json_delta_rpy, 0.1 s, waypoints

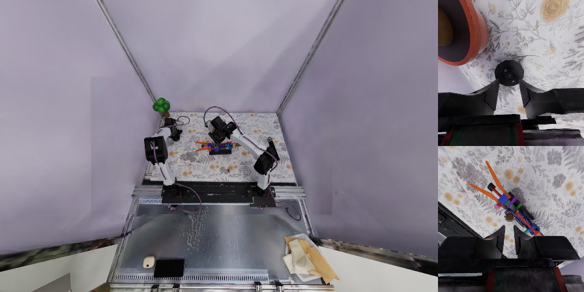R 309 15 197, 35 39 -85, 75 -66 0, 24. L 447 386 37, 49 5 -87, -35 -90 -25, 47. Camera -175 -4 972, 50 0 -87, 1 -100 0

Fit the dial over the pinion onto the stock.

{"right": {"position": {"x": -0.7, "y": -0.7, "z": -0.6}}, "left": {"position": {"x": 11.2, "y": -3.9, "z": 0.1}, "rotation": {"roll": 0.1, "pitch": -1.3, "yaw": -0.6}, "grip": 0.52}}
